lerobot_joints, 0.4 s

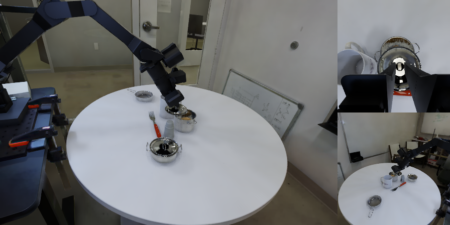R joints -5 142 104 -19 -1 -1, 585 -47 125, 54 -3 -84, -5 -100 0, 13. Camera 313 -634 465, 33 79 -51, 94 -34 7
{"j1.pos": -5.0, "j2.pos": 141.9, "j3.pos": 103.7, "j4.pos": -19.0, "j5.pos": -1.3, "j6.pos": -1.4, "grip.pos": 15}

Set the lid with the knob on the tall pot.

{"j1.pos": -4.5, "j2.pos": 143.4, "j3.pos": 106.3, "j4.pos": -20.1, "j5.pos": 0.1, "j6.pos": 0.8, "grip.pos": 6}
